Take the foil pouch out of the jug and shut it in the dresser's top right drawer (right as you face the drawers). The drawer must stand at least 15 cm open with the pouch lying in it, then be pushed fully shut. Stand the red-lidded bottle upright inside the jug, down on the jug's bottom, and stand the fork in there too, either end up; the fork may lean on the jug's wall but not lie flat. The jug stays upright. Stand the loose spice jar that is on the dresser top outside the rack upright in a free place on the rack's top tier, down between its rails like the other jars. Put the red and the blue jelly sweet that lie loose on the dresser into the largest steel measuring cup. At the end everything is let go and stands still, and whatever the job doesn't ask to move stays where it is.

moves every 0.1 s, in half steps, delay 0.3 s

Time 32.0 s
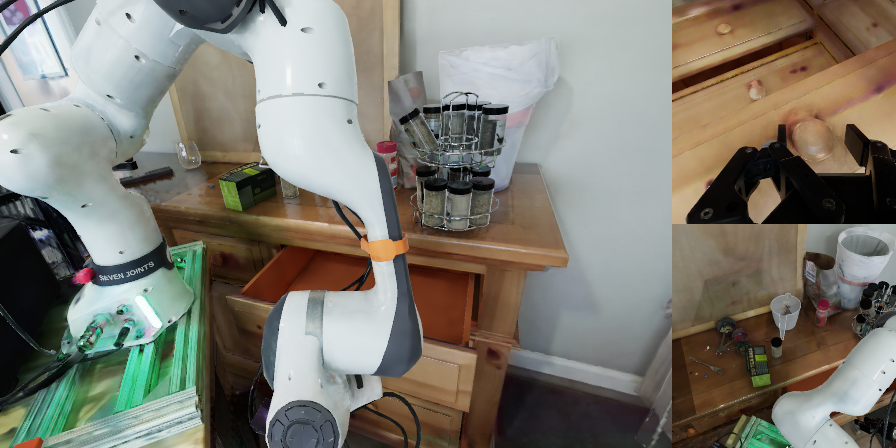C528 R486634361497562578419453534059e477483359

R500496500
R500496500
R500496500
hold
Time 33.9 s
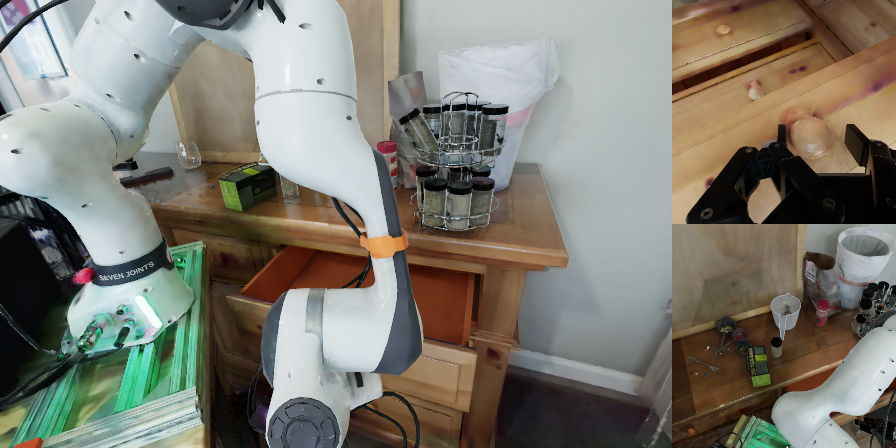C528 R485632359496563578419453534059e475481359

R512358520482502493500
R512342559478502492500
R511334585474502493500
R509340614472502492481
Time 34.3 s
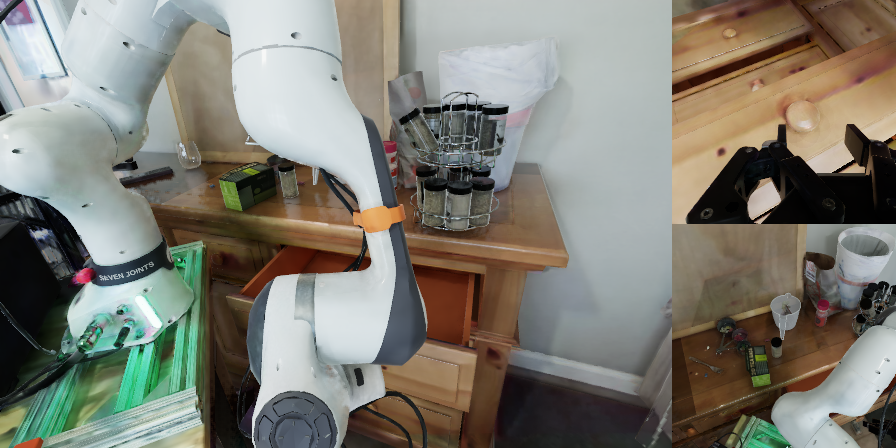C528 R486622353497565576418455536059e470473360

R507346631471502490481
R505358644469502486485
R506364650468504484495
R511372655467504480500
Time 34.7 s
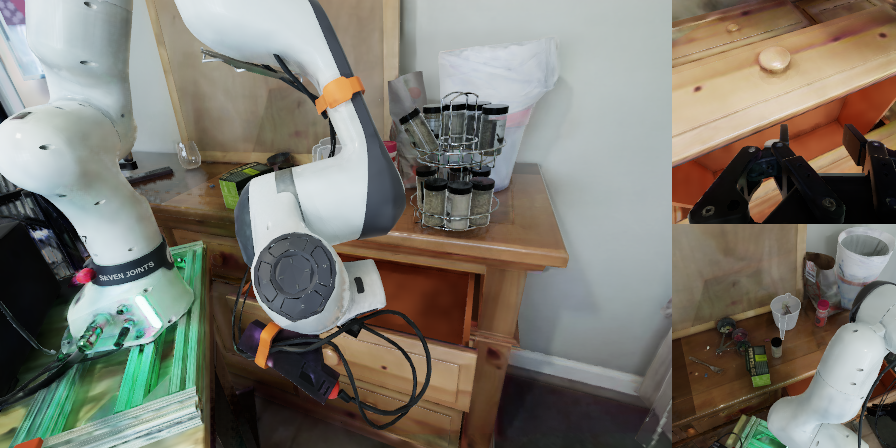C528 R488599366496576565417461541045e444449367

R513376654469506480500
R515386652469506480500
R516396648468506482500
R518408647468506484500
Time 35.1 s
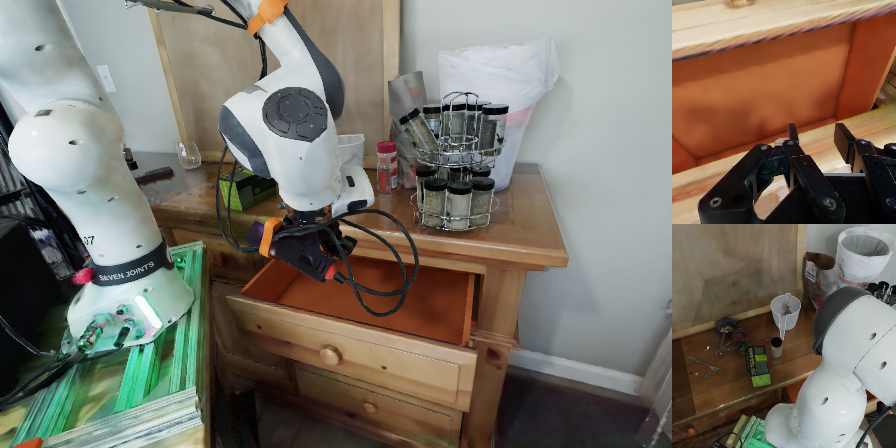C528 R489582390498586551415472545039e413438364

R520416649467506486500
R525424652467504488500
R530426657467504488500
R538432664469504490500
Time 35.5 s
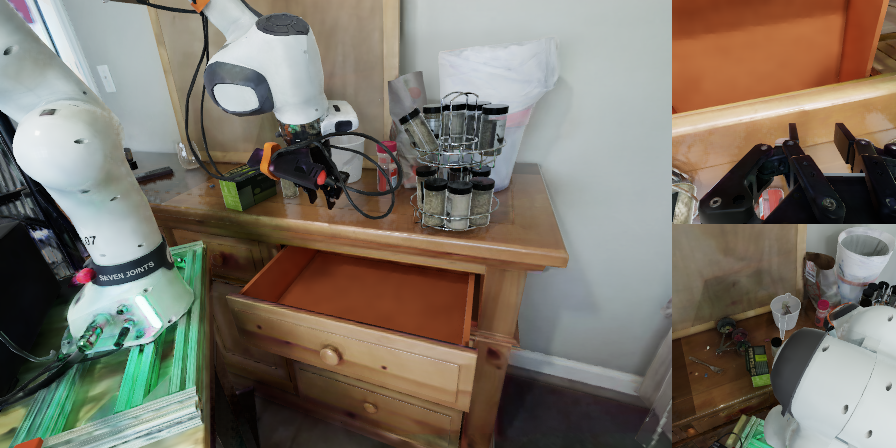C528 R489567414504593536414485548039e396438363

R537440668470504494500
R541452671471504498500
R544462677472504502500
R548472684472504502500
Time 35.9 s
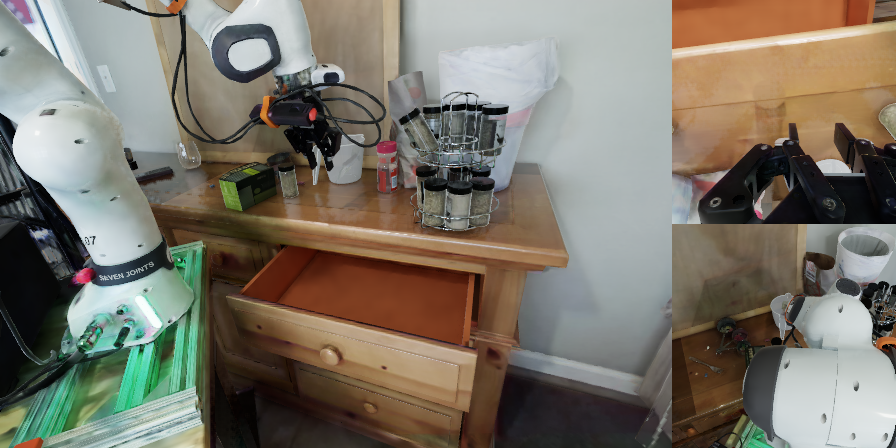C528 R489555437513597520413501549039e394438369

R549480690472504504500
R549486688472504504500
R548490686475504505500
R544496656481504506500
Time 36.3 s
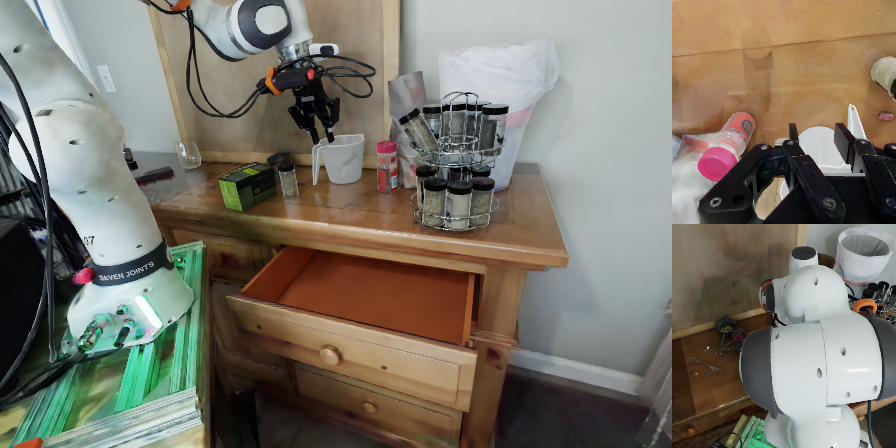C528 R491547461518598505413513548039e404438379

R539502631485504507500
R530510588491504508500
R524512556496504509500
R517512533498504509500
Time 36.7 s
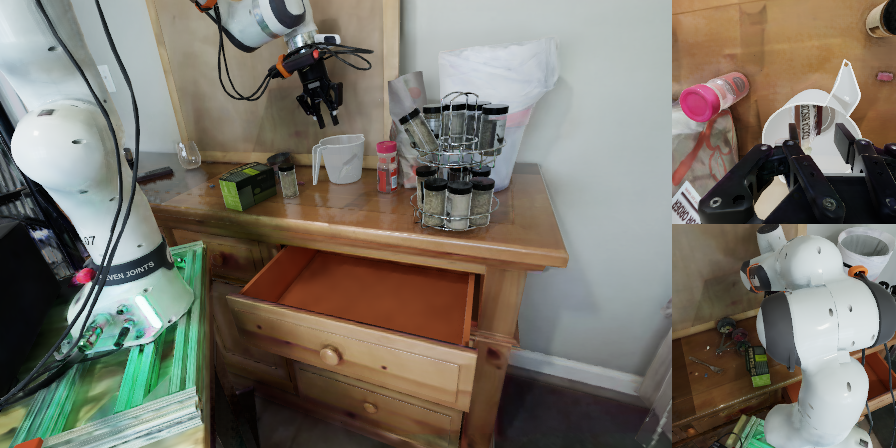C528 R495543482520598493414521546039e419441389

R511508522499504506500
R508506517499504504500
R505508515
R505508515
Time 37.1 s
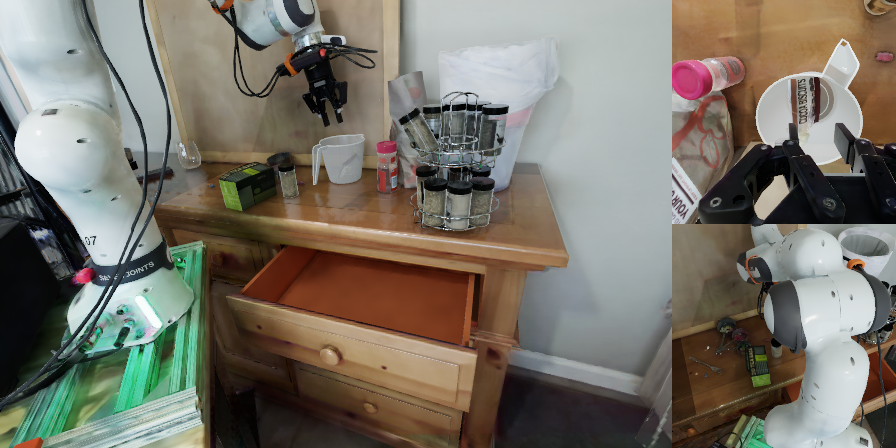C528 R497544487519598492414520547039e427443394

R504508511
R504506507
R503502504
hold
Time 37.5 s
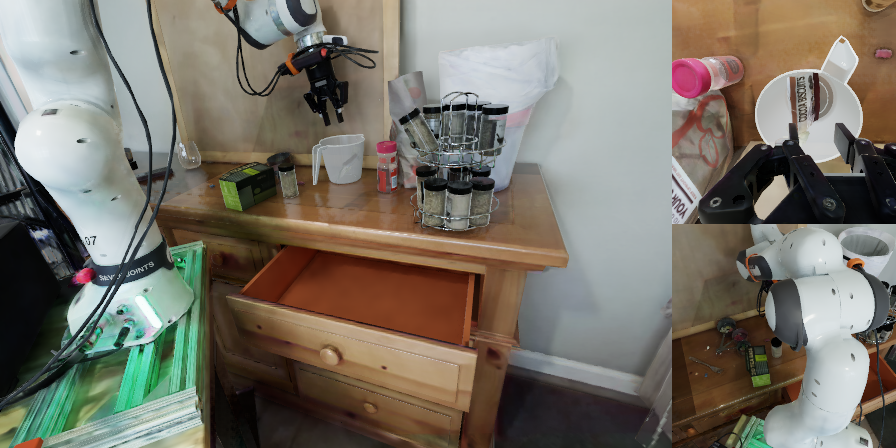C528 R498544489517598491414519548039e428444395

R499496496
R497496496
R499498494
R499498494
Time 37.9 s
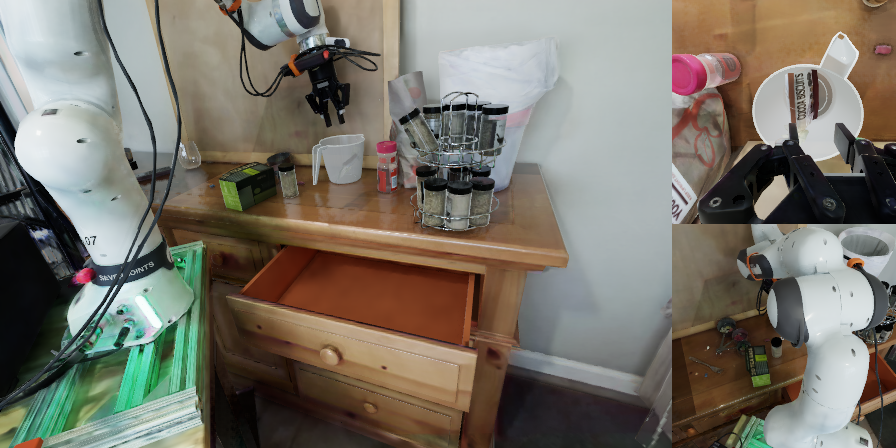C528 R498545490516598491414519548039e430445396

R499498494
R499498494
R499498494
R499498494
R508520490500494498500
R516542487500488498500
R525568483499482496500
R530586486499476496500
R531594492502480498500
R526594499502486500500
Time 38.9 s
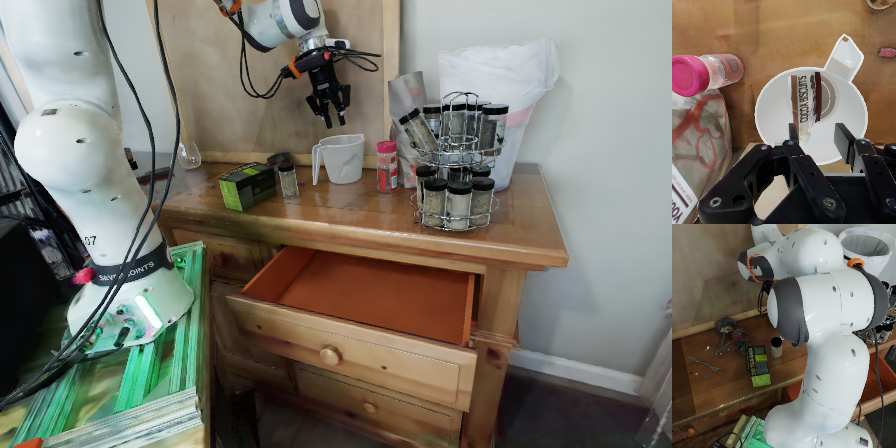C528 R499548487518598490413521545039e431446396

R521586504504490501500
R518578507504492501500
R516566509504494501500
R512558510
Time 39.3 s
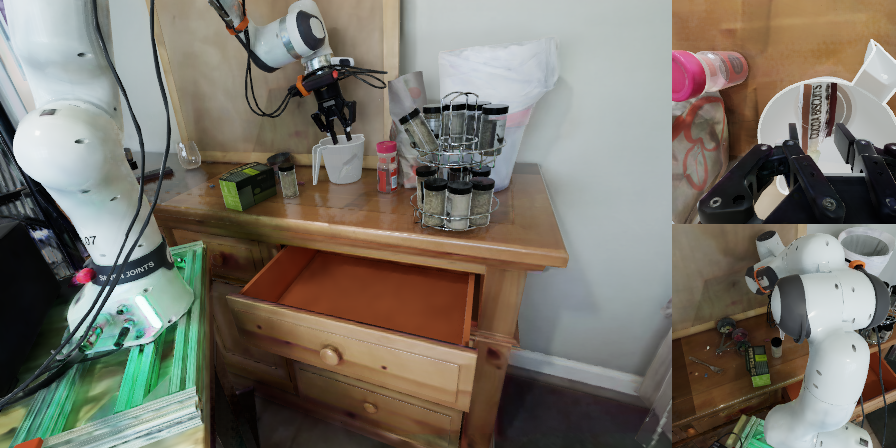C528 R503559484520597489411523539039e434447397

R510550510
R510548510
R508538511
R505528513
